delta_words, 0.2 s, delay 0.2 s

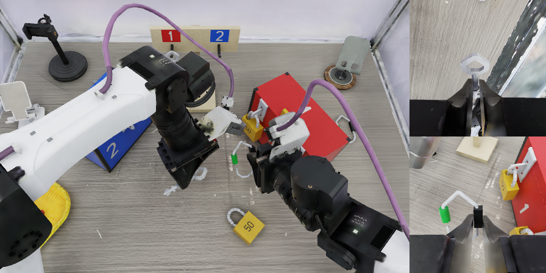R 113 555 263, -39 35 85, 91 1 41, 10. L -28 563 214, 35 89 -28, 37 -41 -83, 7. Camera 720, 2 88 48, 100 -2 0

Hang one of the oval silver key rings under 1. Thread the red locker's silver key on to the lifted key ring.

R left 23 up 22 away 4 tipaway 7 ccw 1 tipleft 2 close 10 L right 15 up 16 near 13 tipnear 4 ccw 5 tipright 1 close 7
